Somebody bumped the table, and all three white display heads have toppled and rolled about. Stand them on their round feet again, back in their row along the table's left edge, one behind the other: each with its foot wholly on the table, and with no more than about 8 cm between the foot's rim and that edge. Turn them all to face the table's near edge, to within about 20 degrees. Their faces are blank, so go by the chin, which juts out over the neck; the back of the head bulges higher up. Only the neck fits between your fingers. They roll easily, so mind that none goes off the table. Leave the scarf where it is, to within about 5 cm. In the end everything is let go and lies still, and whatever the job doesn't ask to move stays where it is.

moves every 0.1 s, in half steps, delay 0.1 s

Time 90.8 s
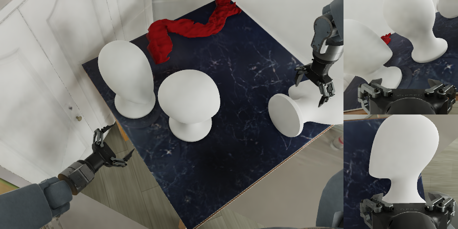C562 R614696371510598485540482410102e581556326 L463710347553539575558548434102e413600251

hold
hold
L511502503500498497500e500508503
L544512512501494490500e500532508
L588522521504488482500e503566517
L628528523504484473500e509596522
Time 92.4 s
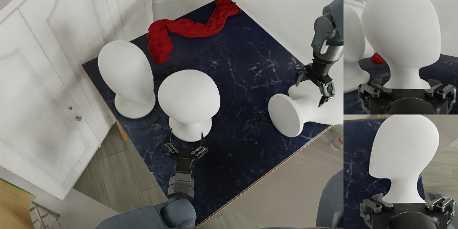C562 R614696371510598485540482410102e581556326 L514714354511519597599502488102e429661249

hold
hold
hold
hold
L502508527e513502512
L509520583499498501500e539506537
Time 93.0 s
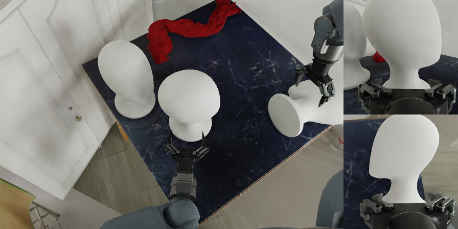C562 R614696371510598485540482410102e581556326 L515714354511520597599500489102e431663249

L510522629e562508557
L502514613e553504546
L488510555e523502519
L492506514
hold
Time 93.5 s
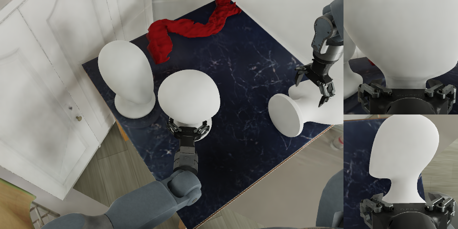C562 R614696371510598485540482410102e581556326 L517717374509520598600500490102e440664257

hold
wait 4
L500500500499500499460
L500500500499500499460
L500498500500500500460
L499498499500500500460
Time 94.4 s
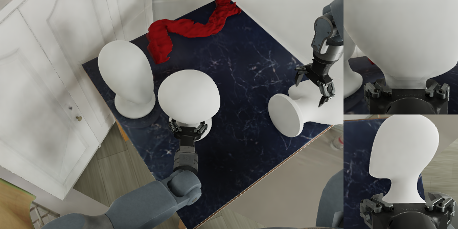C562 R614696371510598485540482410102e581556326 L517718375509521597600500490088e440664257

L499500499500500500460
L500500500500500500460
L500486500
L500474500
L494476494501516499490
